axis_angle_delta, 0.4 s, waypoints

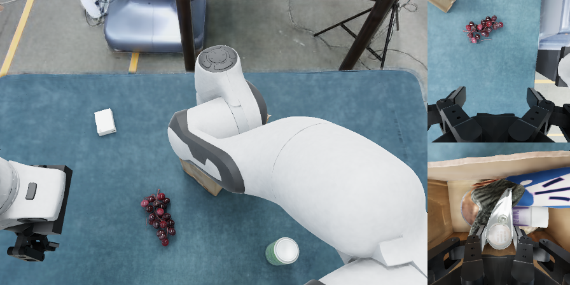R 591 -32 115, 0 0 -100, -76 65 0, 37. L 329 248 319, -1 -2 -100, -100 -3 1, 85. Camera 243 -35 885, 39 1 -92, 3 -100 0

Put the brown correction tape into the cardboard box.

right position: -0.1 0.0 0.0; rotation: 0.09 0.75 0.66 0.1; gripper: 5.2
